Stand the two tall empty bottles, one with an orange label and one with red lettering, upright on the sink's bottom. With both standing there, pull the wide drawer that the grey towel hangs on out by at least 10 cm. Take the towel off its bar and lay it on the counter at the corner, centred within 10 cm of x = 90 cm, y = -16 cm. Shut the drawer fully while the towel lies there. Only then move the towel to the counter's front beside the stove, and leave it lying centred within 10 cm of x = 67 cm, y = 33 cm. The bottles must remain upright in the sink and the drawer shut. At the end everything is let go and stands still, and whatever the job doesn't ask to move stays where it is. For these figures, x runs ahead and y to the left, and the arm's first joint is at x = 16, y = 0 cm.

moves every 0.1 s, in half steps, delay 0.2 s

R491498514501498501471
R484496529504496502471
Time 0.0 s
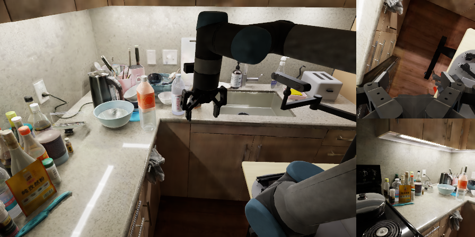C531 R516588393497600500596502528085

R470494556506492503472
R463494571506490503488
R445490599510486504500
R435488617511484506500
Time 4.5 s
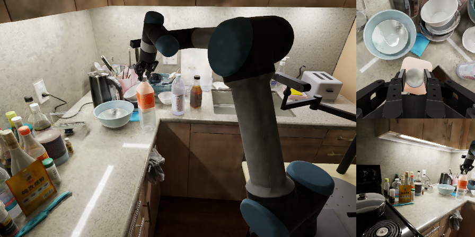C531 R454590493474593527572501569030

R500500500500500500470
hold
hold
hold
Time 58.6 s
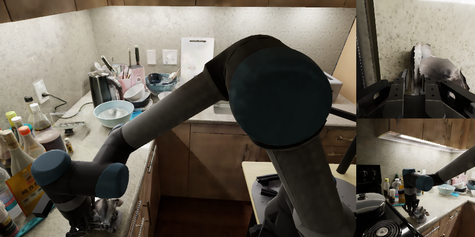C531 R428653342501599514508486599029

hold
hold
hold
hold
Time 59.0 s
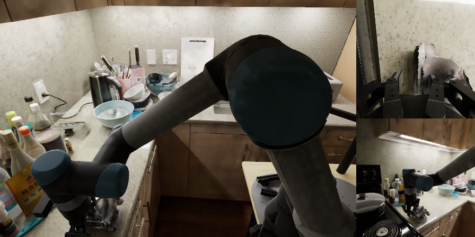C531 R428653342501599514508486599040

hold
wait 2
R500484500
R500470500
R504430502
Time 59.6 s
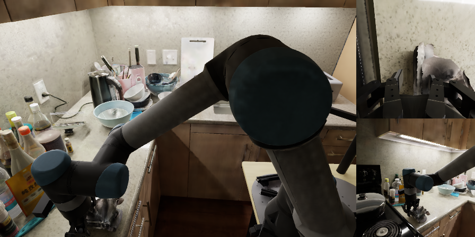C531 R428653342501599514507486599040

R510402504
R520378509
R527380513
R524410513
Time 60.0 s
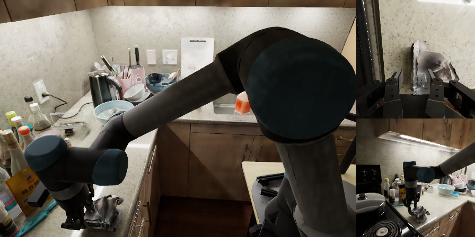C531 R429640342501599514507486599040

R517440509
R507476504
R503490503
hold
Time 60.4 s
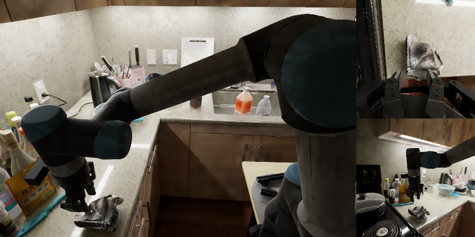C531 R433625344501599514507486599040

hold
hold
hold
hold
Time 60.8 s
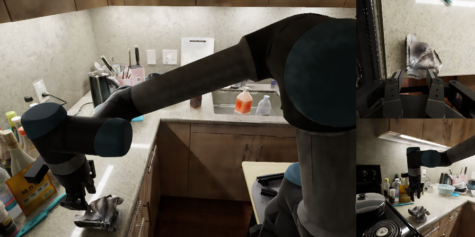C531 R433624344501599514508486599040

hold
hold
hold
hold
